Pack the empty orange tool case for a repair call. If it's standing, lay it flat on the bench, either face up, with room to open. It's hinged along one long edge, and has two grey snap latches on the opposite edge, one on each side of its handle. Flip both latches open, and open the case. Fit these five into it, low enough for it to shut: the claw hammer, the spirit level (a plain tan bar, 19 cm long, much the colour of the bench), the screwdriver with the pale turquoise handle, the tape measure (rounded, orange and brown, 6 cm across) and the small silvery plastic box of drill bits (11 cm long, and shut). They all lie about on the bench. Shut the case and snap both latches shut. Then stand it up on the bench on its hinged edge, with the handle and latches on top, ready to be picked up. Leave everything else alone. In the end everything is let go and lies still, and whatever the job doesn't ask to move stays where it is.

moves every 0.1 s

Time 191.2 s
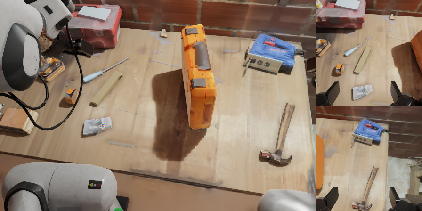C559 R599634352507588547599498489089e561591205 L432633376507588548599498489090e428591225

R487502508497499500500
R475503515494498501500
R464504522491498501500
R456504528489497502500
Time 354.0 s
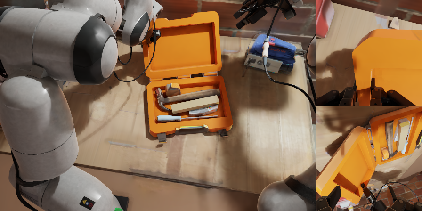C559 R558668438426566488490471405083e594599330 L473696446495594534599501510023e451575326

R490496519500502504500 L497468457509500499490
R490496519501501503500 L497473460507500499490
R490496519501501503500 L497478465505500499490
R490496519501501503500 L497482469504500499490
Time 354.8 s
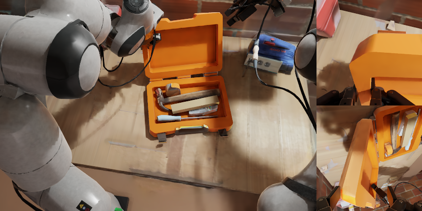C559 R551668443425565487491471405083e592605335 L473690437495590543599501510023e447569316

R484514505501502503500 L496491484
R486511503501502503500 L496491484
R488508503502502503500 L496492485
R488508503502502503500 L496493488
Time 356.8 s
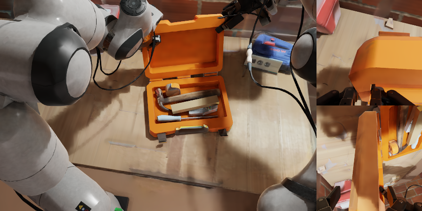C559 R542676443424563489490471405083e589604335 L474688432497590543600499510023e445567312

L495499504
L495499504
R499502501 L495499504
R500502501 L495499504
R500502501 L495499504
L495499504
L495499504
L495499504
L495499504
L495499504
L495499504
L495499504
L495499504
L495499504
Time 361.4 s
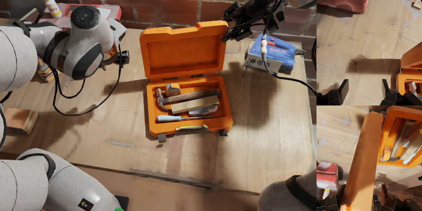C559 R543671427422562493518512402064e590586320 L446682404494593536599501513062e422564282

R499505445521486499500 L498501457493504498500
R499508446521486499500 L499502456493504498500
R499510446521486499500 L501501457493504498500
R499512446522485499500 L502501457493504498500
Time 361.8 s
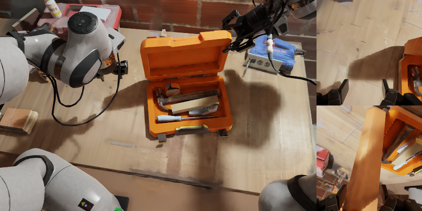C559 R542672416421561492532530410064e589579313 L445684394495595529599502513062e419565276

R499516445522486498506 L503501457493505498500
R500519444522486498506 L504501457494505497500
R501522444521486498510 L505501457494505497500
R502524444521487498505 L505501456494504497500
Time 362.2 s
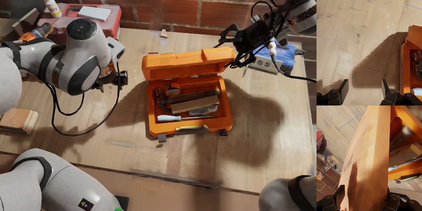C559 R540676402421561491548552429072e586574305 L445687382495598521599502512062e415567269

R502527446521488498507 L505501456494504497500
R503530448521488497500 L505500457494504497500
R502533450520488497506 L505501458494504497500
R502534452519489497500 L505501459494504497500e475520466
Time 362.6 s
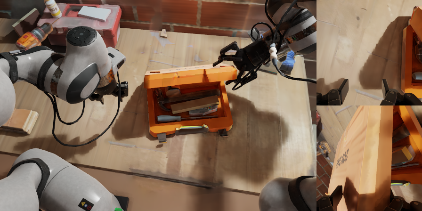C559 R540683391421561491555564447078e584571300 L446690373496599514599502512062e413569264

R502536456519489497505 L505501459494505497500e475521466
R502537459518490497500 L506501459494505496500
R502536463517491498506 L508502458494504496500
R502535467516491498500 L509502458494504495500
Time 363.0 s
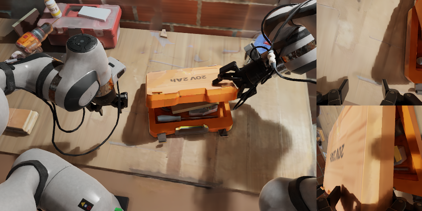C559 R540695379422562492561573469085e583570298 L446693361496600506599504511062e408573258

R501531472514492498506 L509503458494504495500
R502529476512493498500 L509502459494504495500
R502526480509495498500 L509500470496504495500
R502525483508496499500 L510497482499504495500
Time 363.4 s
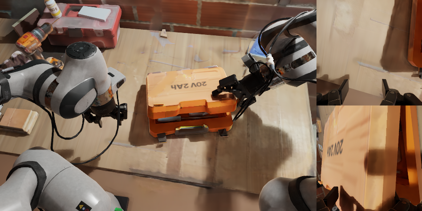C559 R540703374422563493563576483089e584571299 L446695351497600498600503509062e401577254

R504522485506497499500 L510495490501503495500
R506520487505497499500 L506495495502502497500
R512515490503499499500 L509498496502502499500
R517512493 L514502496e479511507
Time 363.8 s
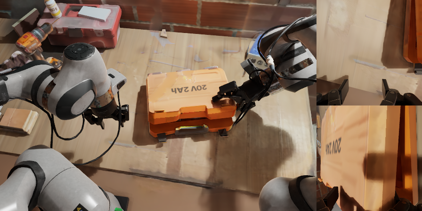C559 R540707372422562493563577489089e585572301 L448695350499600498600501508062e395581255

R522512494 L528507495502501499516e481503523
R525512495 L540512495502501499516
R525513495 L546514496502501498515
R526503492 L545517497
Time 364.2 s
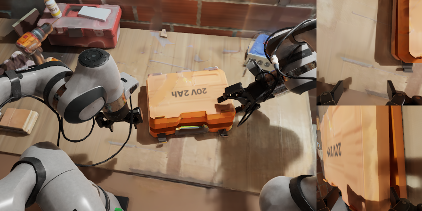C559 R545709373422562495562577488089e587573302 L459697348502600500600498508078e391580262

R526492489 L542521499
R520479478500498496500 L540523500
R514470468500498495500 L540524499498501503500
R510474466500498493500 L529519501498501503500
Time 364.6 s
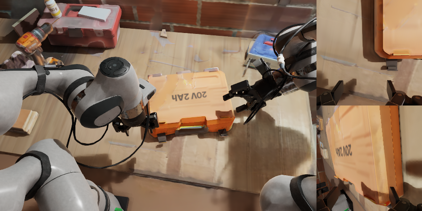C559 R549704372421561495561579490089e587571299 L472702345503600501600497507078e396574274

R507484463501497484489 L530517504499500503500
R506496462501497476489 L534516506499500503500
R502506462501496470489 L538519506
R500512463502496467500 L540524505500500503500
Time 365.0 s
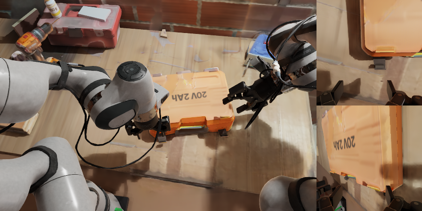C559 R548702367431572494573569494078e579566289 L481706344504600499600496507078e406568285

R500515464503496466500 L530531507500500504500
R503516464503496465500 L519536508500500504500
R507516465504497465500 L509538510501499504500
R509515467504497466500 L503537511501499503500
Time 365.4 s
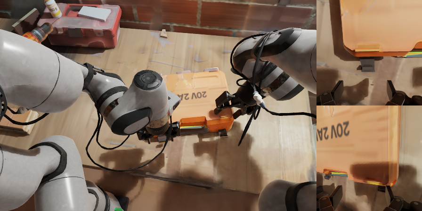C559 R544706361455589493589545500077e569564279 L488715343502600499600498507078e423564295

R511515469505497466500 L500533511
R512514472506497466500 L499529511
R514515475506497467500 L499523512
R515516478507497468500 L499519512501503502500
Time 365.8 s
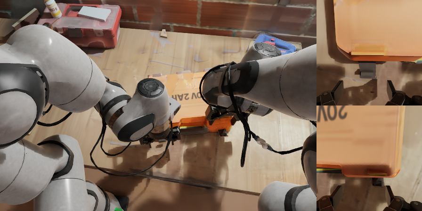C559 R541710355483598495598517506077e562564273 L488723343502600499600498509078e435564299

R517522482506498477500 L500513512501503502500
R519527486505500485500 L500508512501503502500
R523523491503501491500 L500505512
R522525494502501495500 L500503512
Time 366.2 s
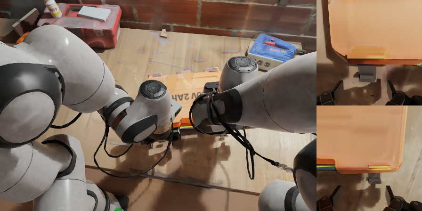C559 R542715352498600499600503508077e560564273 L488725343500600499600500509078e440564300

R516526497501501497500 L500503511
R511527497 L499503510
R507526495 L499503509
R505523495 L500503506
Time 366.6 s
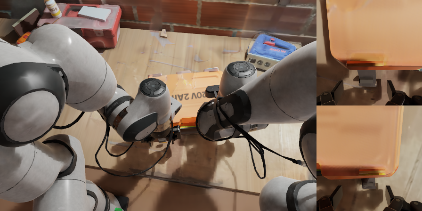C559 R544720352500600499600500507077e564565280 L488725346500600499600500508078e441564301

R505520495 L500502503
R504518495
R504516495
R503515495
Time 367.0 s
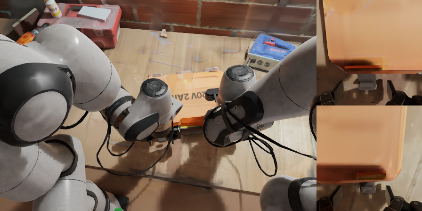C559 R545724352501600498600500507077e569566287 L488726346499600500600501507078e443565301

R503513496
R502510496
R500507496
R500505496
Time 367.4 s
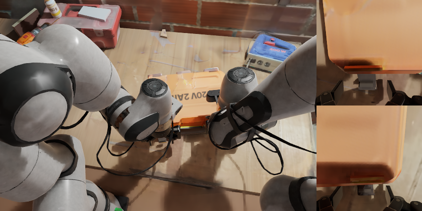C559 R545726352500600498600500507077e571567290 L488726346499600500600501507078e443565301

R500503496
R501503496
R501503495
R502504495
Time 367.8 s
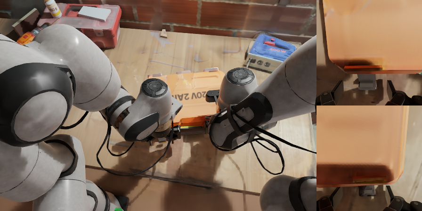C559 R545726352500600499600500507077e572567290 L488726346499600500600501507078e443565301

R502503495
R502502497
R502500499
hold
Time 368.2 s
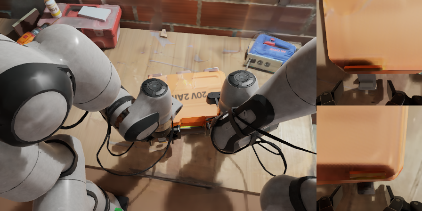C559 R545727351500600499600500507077e572567291 L488726346499600500600501507078e443565301

hold
hold
hold
hold
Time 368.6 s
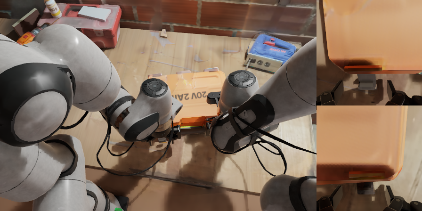C559 R546727351500600499600500506077e572567291 L488725346499600500600501507078e443565301

hold
hold
hold
hold
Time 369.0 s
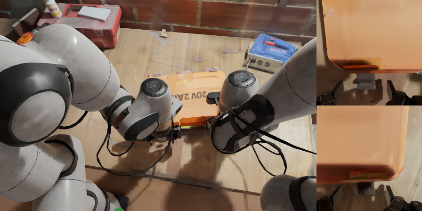C559 R545727351500600499600500507077e572567291 L488725346500600500600500507078e442564301

L498500499
hold
hold
hold
